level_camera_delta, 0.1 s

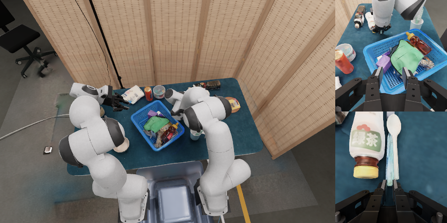R 127 1223 786, 42 88 22, 45 0 -89, 11. L -287 968 650, 76 65 9, 12 0 -99, 35. Camera 1248, -2 85 53, 100 2 0

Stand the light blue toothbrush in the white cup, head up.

R509498483500513501489 L500500500500500500501
